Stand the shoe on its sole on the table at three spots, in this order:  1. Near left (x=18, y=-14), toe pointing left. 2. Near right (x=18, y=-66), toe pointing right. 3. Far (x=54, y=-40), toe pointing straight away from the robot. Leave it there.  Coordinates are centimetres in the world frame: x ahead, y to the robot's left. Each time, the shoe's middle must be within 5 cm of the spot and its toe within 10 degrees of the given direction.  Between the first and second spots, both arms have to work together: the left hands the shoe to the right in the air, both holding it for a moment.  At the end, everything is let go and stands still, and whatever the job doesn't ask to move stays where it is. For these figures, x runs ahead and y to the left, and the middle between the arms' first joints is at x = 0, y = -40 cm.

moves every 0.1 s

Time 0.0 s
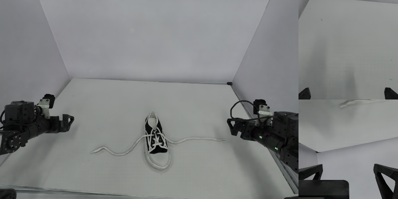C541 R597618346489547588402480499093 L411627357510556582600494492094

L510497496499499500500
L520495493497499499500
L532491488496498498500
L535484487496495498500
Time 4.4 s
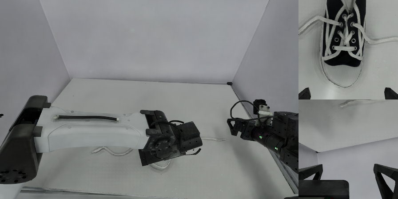C541 R597618346489547588402480499093 L517628318507590544597483519094

L506501495498498502500
L505500495
L501499496
L499499497
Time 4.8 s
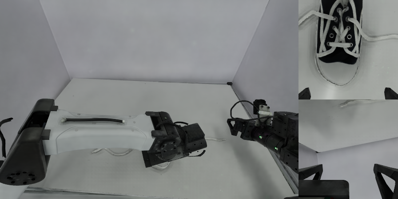C541 R597618346489547588402480499093 L519628317507590543597484520094

L498498498
L498498499
L498498499
L498498499
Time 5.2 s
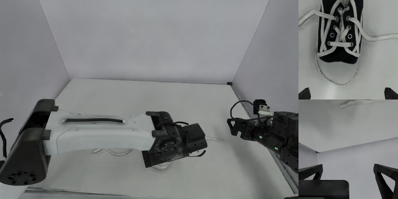C541 R597618346489547588402480499093 L519628317506590543597484520094

L498498499
L498499499
L498500499
hold
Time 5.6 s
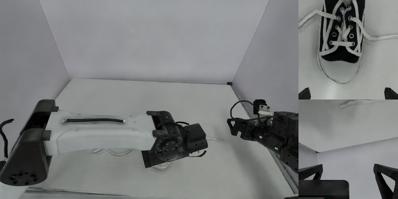C541 R597618346489547588402480499093 L519628316505591542597485521094

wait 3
L500507497500501501500
L500514493500501502500
L500528490499501505500
L499541488499502508500
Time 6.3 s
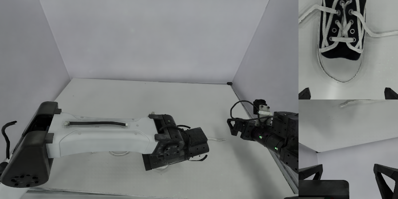C541 R597618346489547588402480499093 L519631314503591542597488520094

L498540491499501508500
L497539498499500507500
L497532504499500506500
L499523506500499503500
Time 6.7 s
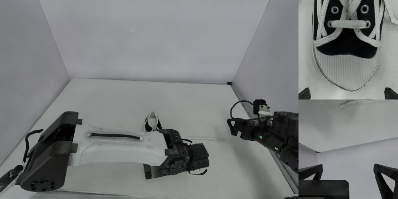C541 R597618346489547588402480499093 L518643312495592540598497519094

L499517509500500502500
L500510514501500501500
L502503514
L500501518
